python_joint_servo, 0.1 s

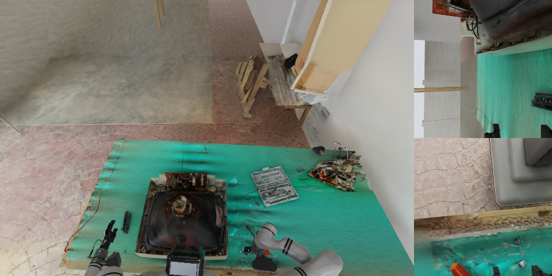R joints 26 56 -126 -123 -106 -79 59, 206 -294 132, 0 -1 -100, 6 100 -1, 49. L joints 35 -84 116 81 153 -34 -106, 290 443 131, 94 3 -33, -33 -1 -94, 61. Camera -59 -62 1310, 65 3 -76, 6 -100 2
right.servo_j([0.447, 0.975, -2.191, -2.147, -1.845, -1.377, 1.038])
right.gripper.move(0.049)
left.servo_j([0.606, -1.460, 2.033, 1.418, 2.663, -0.587, -1.856])
left.gripper.move(0.061)

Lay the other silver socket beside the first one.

finish()
